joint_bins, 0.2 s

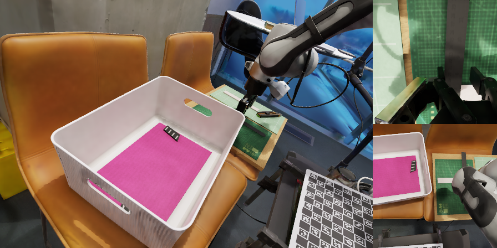R joints -24 45 -2 -104 3 148 -29, 570 -273 51, -2 3 -100, 0 100 3, 41. Camera 455 442 440, 33 -73 -60, -77 -57 27

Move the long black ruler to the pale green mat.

128 131 128 129 128 129 128 124
